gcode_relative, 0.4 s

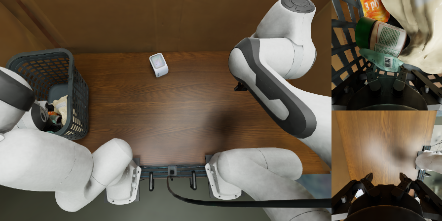R 335 -260 332, 2 0 -100, -100 2 -2, 85. L 194 624 66, -27 11 -96, 14 -98 -15, 64. Camera 7 38 907, 33 -1 -94, -4 -100 0

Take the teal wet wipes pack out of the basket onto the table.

T2 G91 G1 X2.4 Y-1.4 Z9.1 A0.0 B0.0 C0.0 S30.0
